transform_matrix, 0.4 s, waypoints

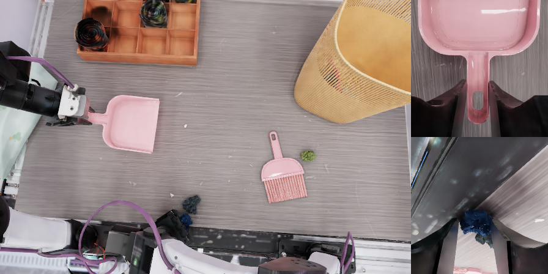R 54 56 14, 0 -2 -100, 80 60 -2, 39. L 306 296 121, -2 -69 -72, -100 3 0, 25. Camera 161 -1 751, 18 1 -98, 7 -100 0
right matrix: -0.596 0.803 -0.004 0.054 0.803 0.595 -0.023 0.056 -0.016 -0.017 -1.000 0.014; gripper: 0.039
left matrix: -0.022 -0.999 -0.024 0.306 -0.722 0.033 -0.691 0.296 0.691 0.002 -0.723 0.121; gripper: 0.025

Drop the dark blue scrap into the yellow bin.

right matrix: -0.595 0.803 -0.002 0.054 0.803 0.595 -0.011 0.059 -0.008 -0.009 -1.000 0.017; gripper: 0.021
left matrix: -0.022 -0.999 -0.024 0.306 -0.721 0.032 -0.692 0.296 0.693 0.002 -0.721 0.121; gripper: 0.000
